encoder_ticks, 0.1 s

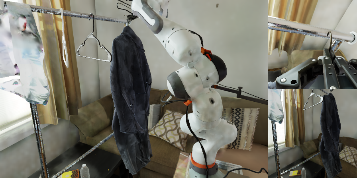R joints -93 -41 38 -92 51 129 138, 523 -198 1182, 83 -46 -31, -36 -87 33, 5. Camera -7 840 1078, 41 -87 -28, -90 -43 0
991,1579,2484,1005,2625,3513,3624,5

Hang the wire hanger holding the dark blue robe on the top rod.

963,1609,2495,1054,2602,3501,3648,0
